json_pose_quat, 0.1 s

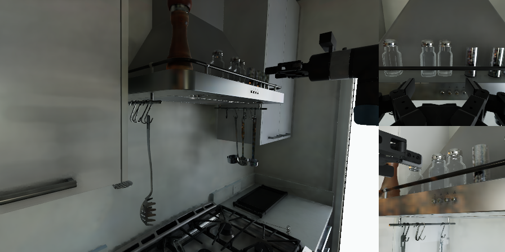R 501 30 832, 100 0 0, 0 -100 0, 79. Camera 259 664 701, 70 -71 -8, -71 -71 2
{"arm": {"position": [0.501, 0.030, 0.832], "rotation": [0.000, 0.706, 0.000, 0.708], "gripper": 0.079}}

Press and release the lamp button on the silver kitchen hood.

{"arm": {"position": [0.499, 0.030, 0.834], "rotation": [0.003, 0.706, -0.002, 0.708], "gripper": 0.085}}
